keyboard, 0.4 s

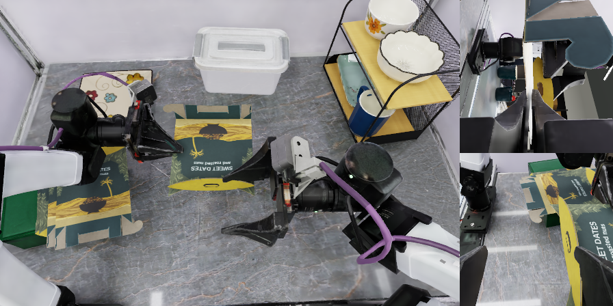R -2 461 169, -100 0 -1, -1 1 100, 84. L -102 498 291, 100 0 1, 0 -100 2, 2. Camera 707, 0 87 49, 100 1 0

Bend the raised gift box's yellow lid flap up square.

R> r7 w3 L> x2
